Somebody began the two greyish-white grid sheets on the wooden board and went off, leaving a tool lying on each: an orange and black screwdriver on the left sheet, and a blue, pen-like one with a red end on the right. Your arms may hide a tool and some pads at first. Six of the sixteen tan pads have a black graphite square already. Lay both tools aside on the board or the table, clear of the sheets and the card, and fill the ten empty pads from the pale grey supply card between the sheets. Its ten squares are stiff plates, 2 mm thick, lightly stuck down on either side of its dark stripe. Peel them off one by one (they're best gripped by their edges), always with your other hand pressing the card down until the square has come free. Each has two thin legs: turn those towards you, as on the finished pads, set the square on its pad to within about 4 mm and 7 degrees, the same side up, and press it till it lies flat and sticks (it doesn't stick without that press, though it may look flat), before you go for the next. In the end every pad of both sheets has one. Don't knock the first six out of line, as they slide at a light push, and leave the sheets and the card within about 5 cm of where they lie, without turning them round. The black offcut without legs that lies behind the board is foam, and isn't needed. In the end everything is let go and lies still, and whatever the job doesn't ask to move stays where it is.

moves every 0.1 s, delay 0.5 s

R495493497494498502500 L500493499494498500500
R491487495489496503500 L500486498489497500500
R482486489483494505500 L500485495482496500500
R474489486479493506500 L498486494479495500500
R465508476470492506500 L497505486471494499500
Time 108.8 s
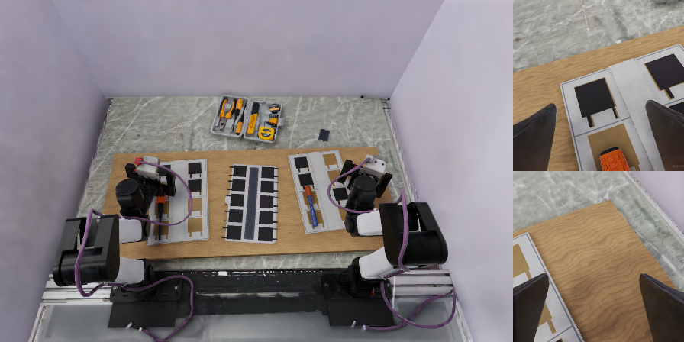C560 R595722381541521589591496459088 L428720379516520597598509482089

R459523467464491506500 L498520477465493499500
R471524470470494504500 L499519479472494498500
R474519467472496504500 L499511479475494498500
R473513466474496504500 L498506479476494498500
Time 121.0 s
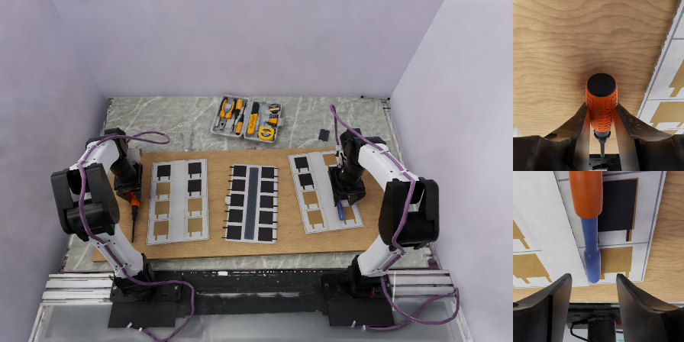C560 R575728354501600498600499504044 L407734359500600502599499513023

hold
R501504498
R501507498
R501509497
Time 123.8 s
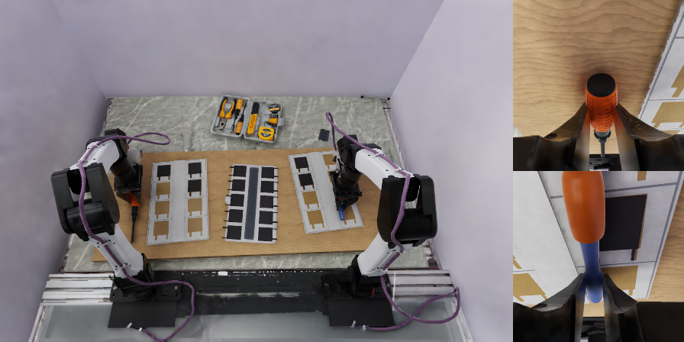C560 R575734353502600498600499503016 L407735359500600501599500513023

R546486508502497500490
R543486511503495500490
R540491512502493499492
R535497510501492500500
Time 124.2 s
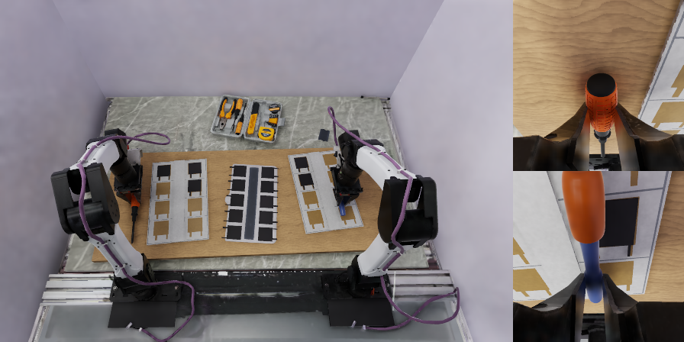C560 R576731356501600501600499503016 L407735359500600501599500513023

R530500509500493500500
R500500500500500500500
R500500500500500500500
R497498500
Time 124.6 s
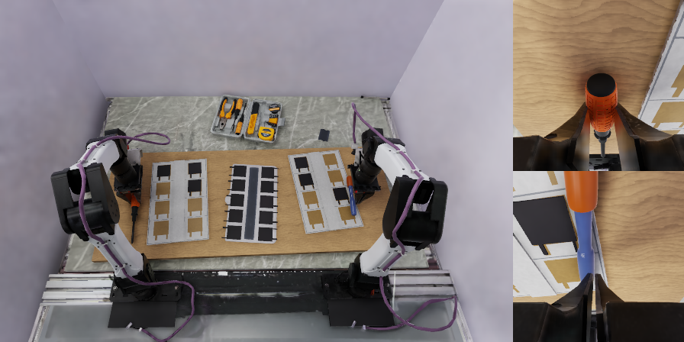C560 R589729357502600502600498500002 L407735359500600501599500513023

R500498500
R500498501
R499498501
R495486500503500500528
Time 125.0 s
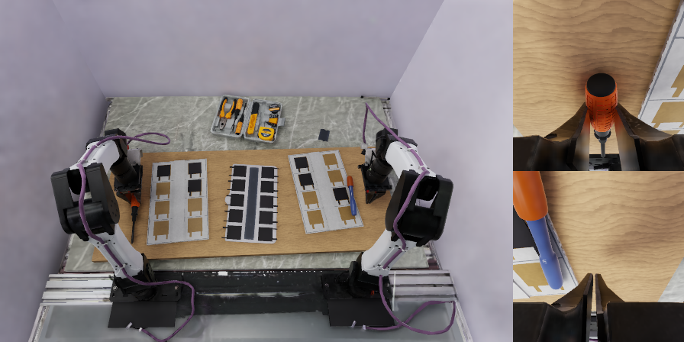C560 R596730358502600500600498502003 L407735359500600501599500513023

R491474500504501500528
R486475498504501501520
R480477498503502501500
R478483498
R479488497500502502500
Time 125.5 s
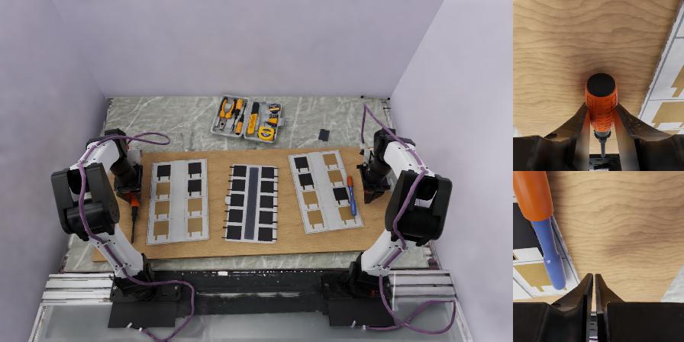C560 R596730358502600500600498502007 L407735359500600501599500513023

R484490497499502502500
R488490497499503502500
R489495498499502502500
R489498500
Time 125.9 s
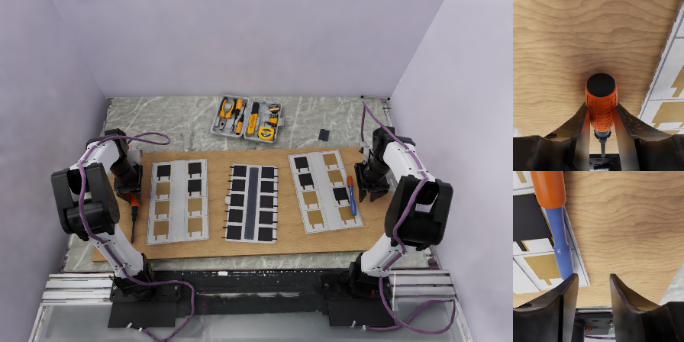C560 R592727357502600502600498501031 L407735359500600501599500513023

R489501501
R489504500499500502500
R491503498
R491506498
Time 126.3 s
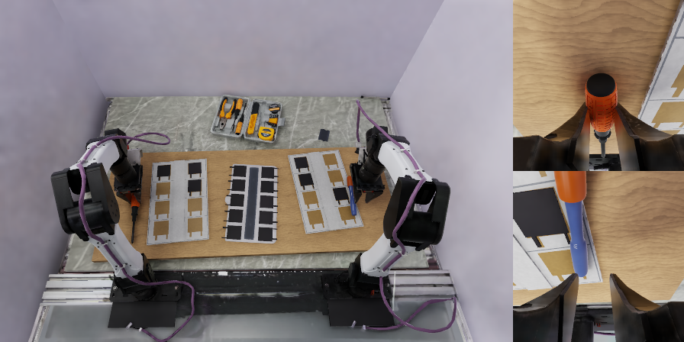C560 R590726356502600500600498499031 L407735359500600501599500513023

R491508498498501502500
R491510499
R492508500
R493505501
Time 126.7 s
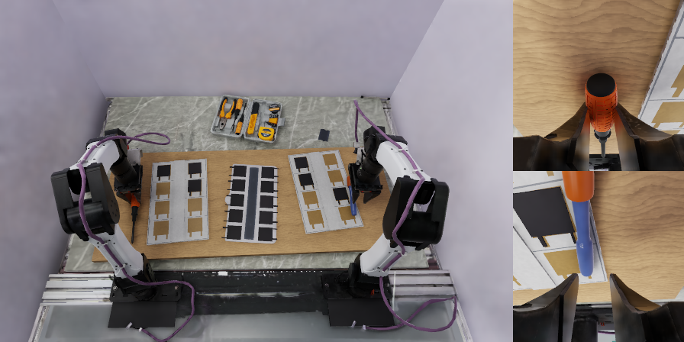C560 R588727356502600499600498498031 L407735359500600501599500513023

R494502501
R494501501
R494501501
R494501500
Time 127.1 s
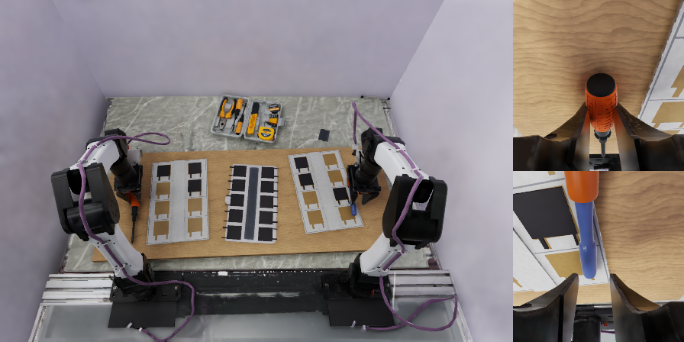C560 R587728355502600497600498497031 L407735359500600501599500513023

R496501500
R497501500
hold
hold
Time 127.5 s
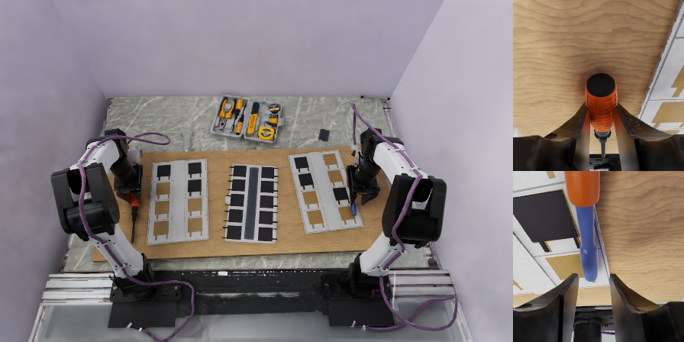C560 R587729355502600498600498497031 L407735359500600501599500513023

hold
hold
hold
R501505499
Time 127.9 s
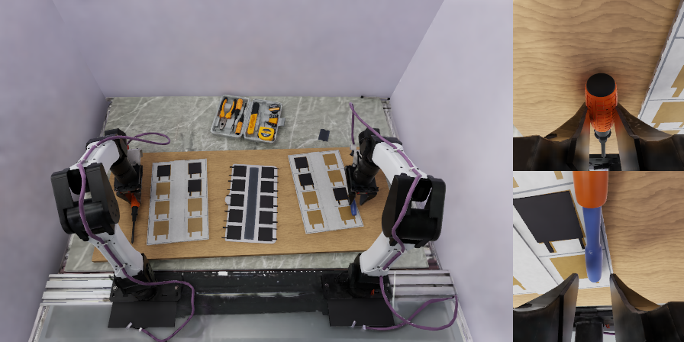C560 R586729356501600497600499497031 L407735359500600501599500513023

R501508498
R501511498
R501510500501500500500
R501509502503500500500
R501509503503500500500
R501506504503499500500
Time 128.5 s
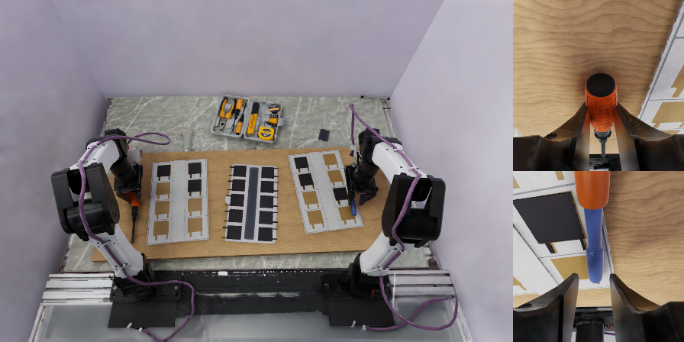C560 R586730355500600497600499497031 L407735359500600501599500513023

R502504505503500500500
R502503506504500499500
R502503504
R502501503
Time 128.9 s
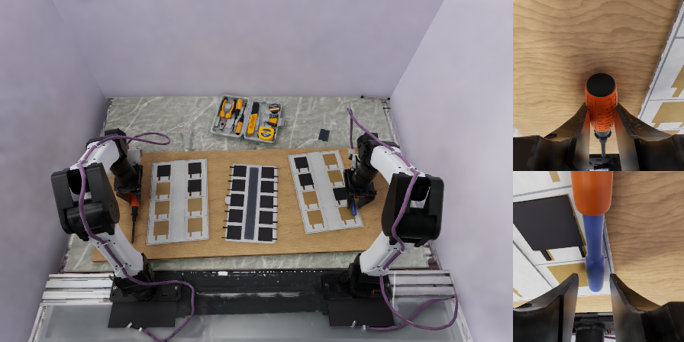C560 R585733354500600497600500497031 L407735359500600501599500513023

R502499503
R502499503
R502499503
R502499503
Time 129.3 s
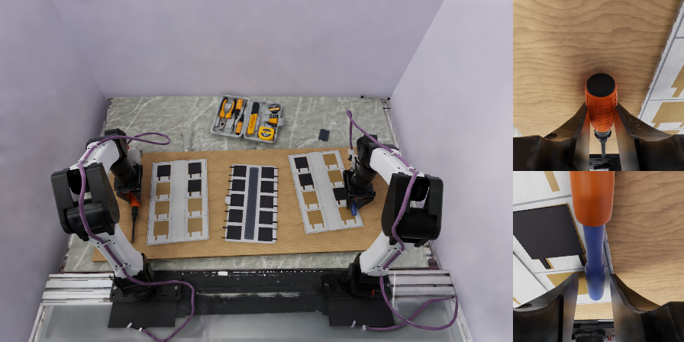C560 R585735355500600499600500497031 L407735359500600501599500513023

R502499503
R501499503
R501499503
R501499503
R501499503
R501499502
R501499502
R500499502
R500499502
R500499502
R501500502500500500475
R500500502500500500475
R500500501500500501483
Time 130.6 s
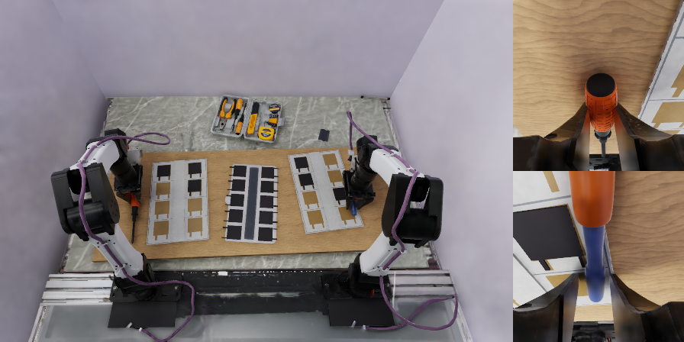C560 R585735355500600500600500497031 L407735359500600501599500513023

R499499499499500501492
R499499499499500501492
R499500499499500501492
R499489504502500501490
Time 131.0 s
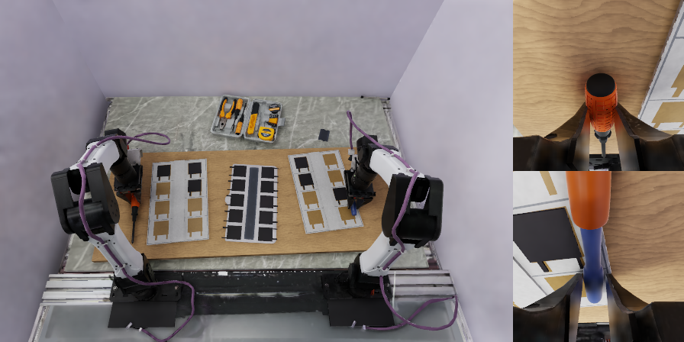C560 R586735355502600501600499497019 L407735359500600501599500513023

R500479509505500501490
R507479507505499500490
R514481503503498500490
R525487495500497499490
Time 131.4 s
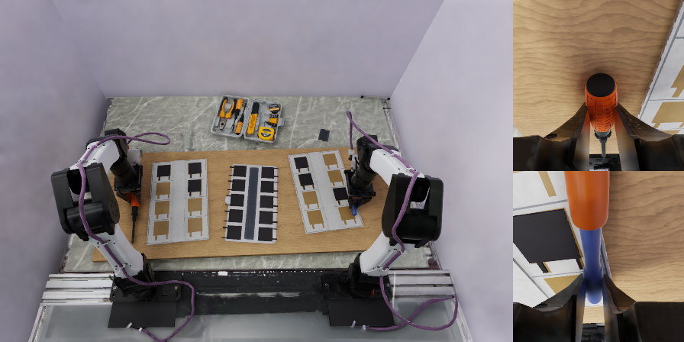C560 R586735355502600501600498497016 L407735359500600501599500513023

R533492490498496499490
R528494490498496499490
R524496489497494499490
R519499490497494499490
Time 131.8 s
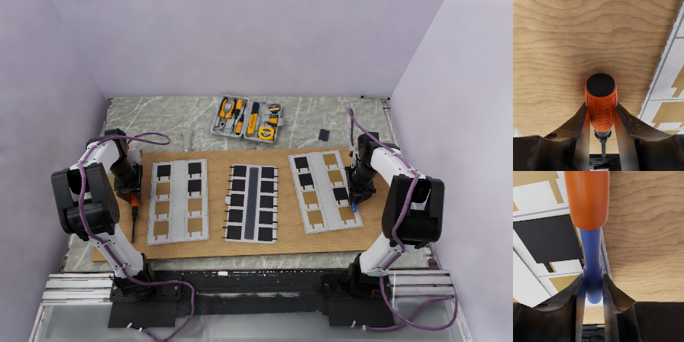C560 R586733358501600505600499498016 L407735359500600501599500513023

R519500489497494499490
R516501490497496499490
R514504490497496500490
R510506491497497500490
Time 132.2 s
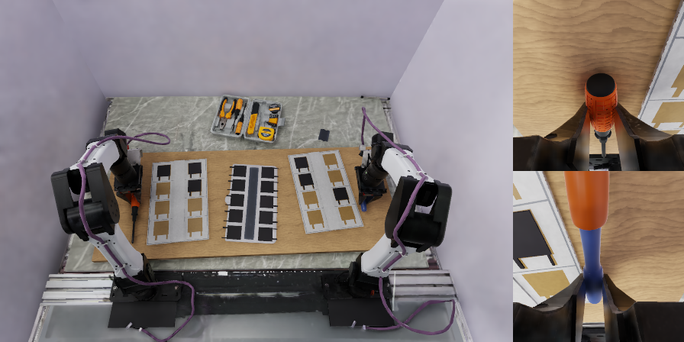C560 R595732357502600507600498498016 L407735359500600501599500513023

R509508491497497500490
R508509490496498500490
R506511489495498501490
R505512489495498501490
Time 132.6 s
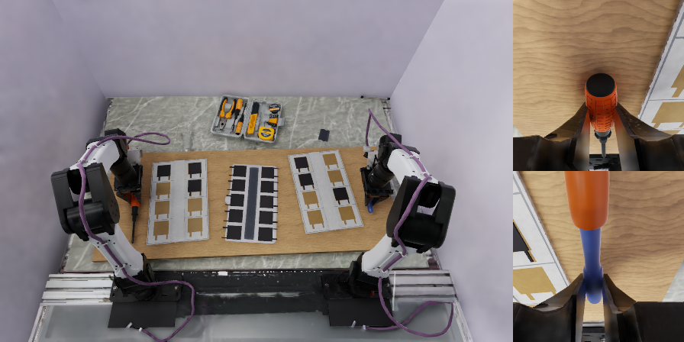C560 R599732357502600507600498501016 L407735359500600501599500513023

R504512489495498501490
R502510489495499501490
R502507491495499501490
R502506491495499501490
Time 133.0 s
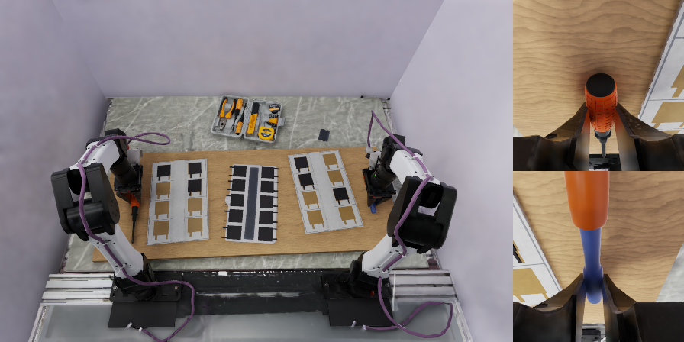C560 R601733357502600508600497503016 L407735359500600501599500513023

R501506491495499501490
R501505491496499501490
R501504492496500501490
R500503492497500500490
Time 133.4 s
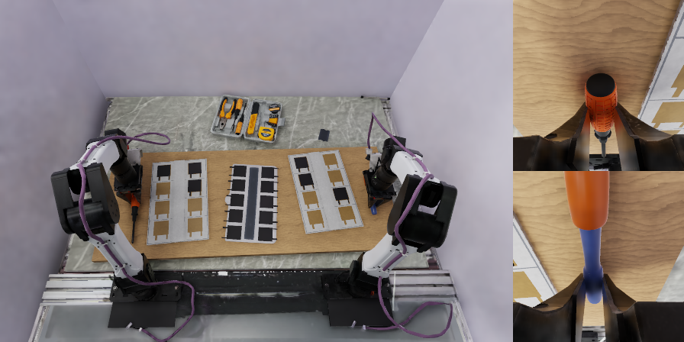C560 R602735356502600507600497504016 L407735359500600501599500513023

R499502494
R499501495
R499499497
R499499497
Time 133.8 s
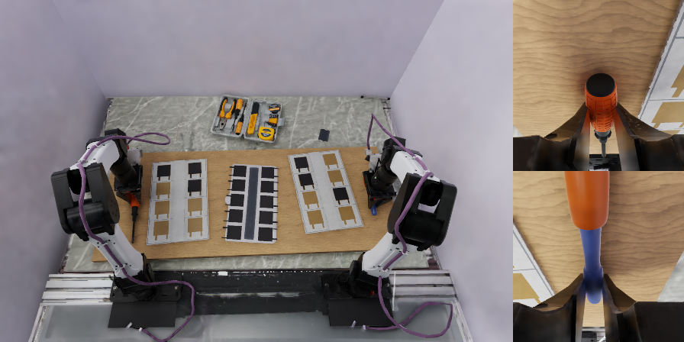C560 R602735356502600505600498505016 L407735359500600501599500513023

R500499497
R500499498
R500499499500500500526 L500500500499500500527
R500499500500500500526 L499500500499500500527
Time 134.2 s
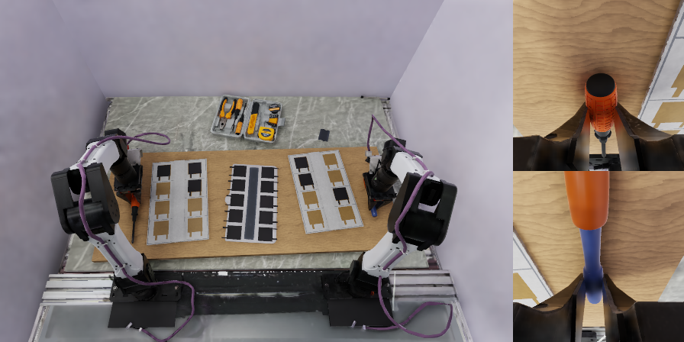C560 R602736355502600504600498505016 L407735359500600501599500513023

R500499501500500500522 L499500500500500500522
hold
hold
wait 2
R502485505503500499500 L498485504502500500500
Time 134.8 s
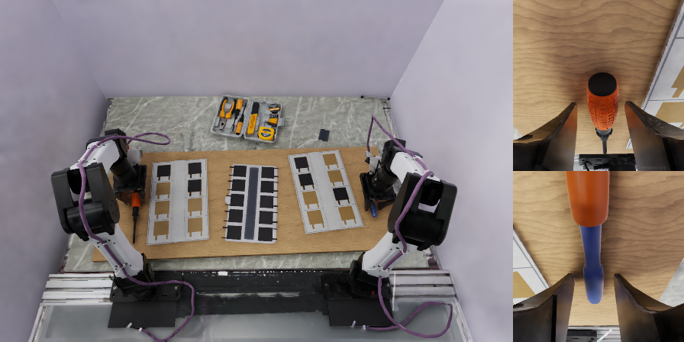C560 R602736354501600503600498505040 L407735359500600501599500513048

R503471509505500499500 L497471508504500501500
R502461506503500499500 L498461505502500500500
R501454503502500500500 L500456499500500500500
R492462500500500503500 L509462496501501500500
R483474497499500507500 L516470497503501500500
R471483497498501510460 L527480504505501500510
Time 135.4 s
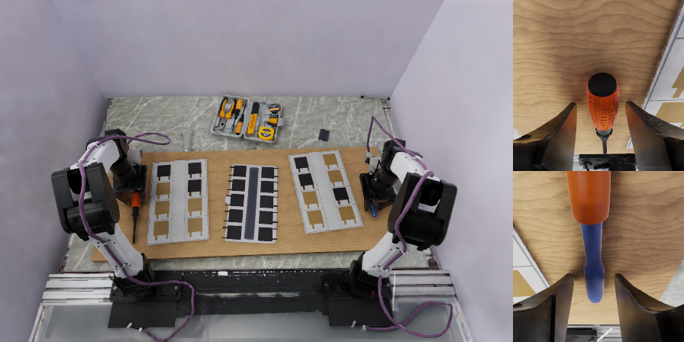C560 R602736354501600502600499505040 L407734359500600501599500513048

R461486500499502512460 L536486512505501500510
R451487506501502512474 L543491517505501500507
R446488509502502512500 L545492520504499499500
R452489508503503511500 L537493519504498499500
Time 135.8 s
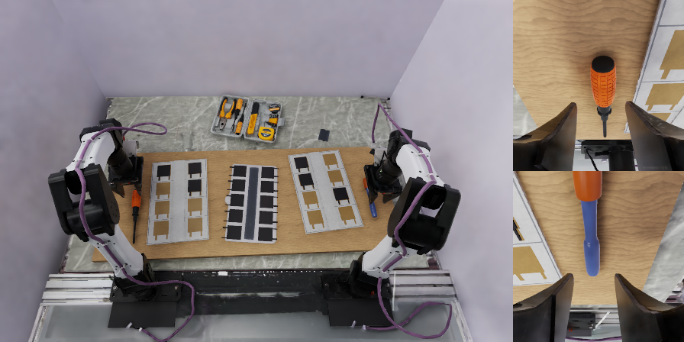C560 R602725356501600504600498505040 L407726361500600502599500512048

R453490508503504510500 L536495520503497499500
R452490509503504510500 L538498518502496499500
R450490509503504510500 L540499518501497499500
R447491510503504510500 L543498519501497499500
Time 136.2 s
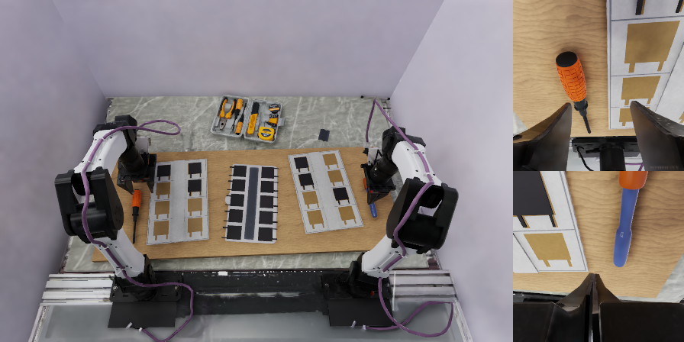C560 R593724354493600500600507505000 L417723364500600504600500507058

R447491511503505510500 L542497519501497499500
R448492512503505510500 L541497518501497499500
R447492514504505511500 L542497517501497499500
R446493516504505511500 L542496517
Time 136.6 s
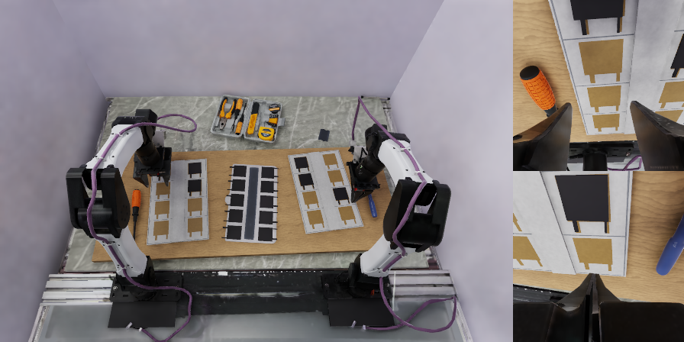C560 R580723355485599499599515505000 L428722369500600507600499506058

R446494517504505511500 L541496517
R444495518504504512500 L541497517500497500500
R443497517503504512500 L541498515500498500500
R446497517503504512500 L538499513
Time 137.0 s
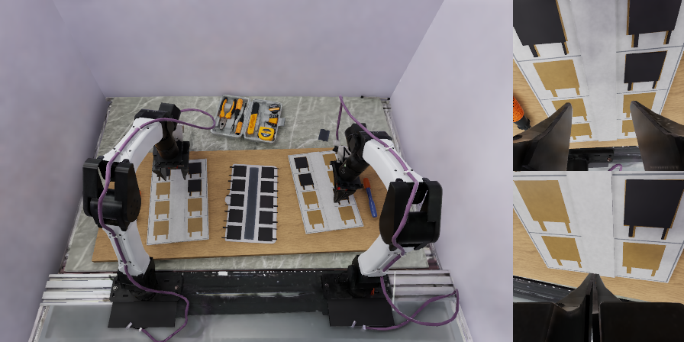C560 R566722355479598497598521504000 L442722376501600509600498505058

R445498517503504513500 L538499513
R444498517503504513500 L539499514500498500500
R451498517503504512500 L532499512
R449499517503504513500 L533501511
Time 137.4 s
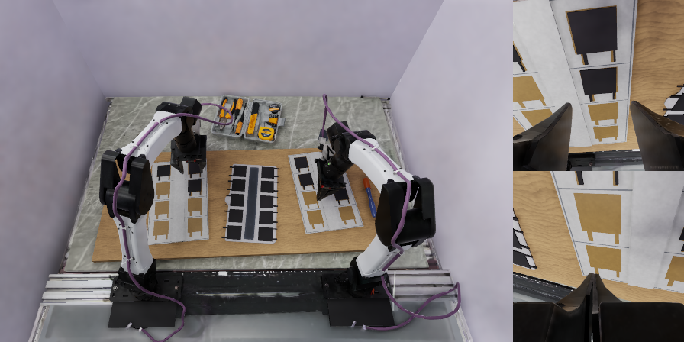C560 R551722357472596498596528503000 L456722383502599510600497504058

R448500517503504515500 L534501511499499501500
R448501517503503516500 L535502512
R448502515503502517500 L535504510500500501500
R453502514502502517500 L528505504
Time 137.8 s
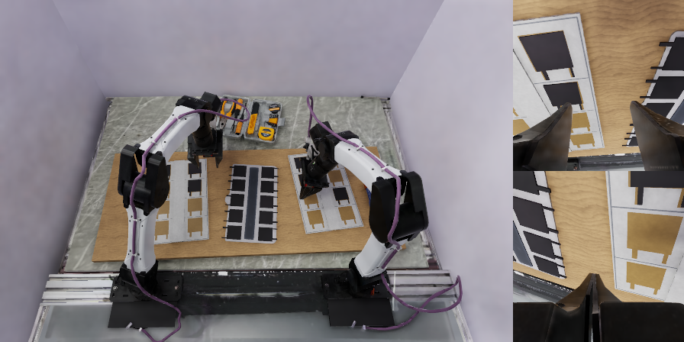C560 R539723358466594498594534502000 L467722387503599511600497503058

R457501513502502517500 L522503503499499501500
R463502510501502517500 L517501503500499501500
R468503507501502517500 L515501503
R473502504501501517500 L512501501500500502500
